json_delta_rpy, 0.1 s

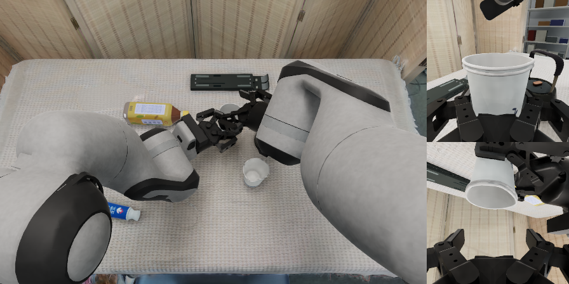R 586 -100 196, 67 55 -50, -62 78 3, 85. L 588 -115 92, 49 -86 -16, -87 -50 0, 58. Camera 197 -29 856, 39 -3 -92, -7 -100 0

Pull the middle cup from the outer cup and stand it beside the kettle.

{"left": {"grip": 0.67}}
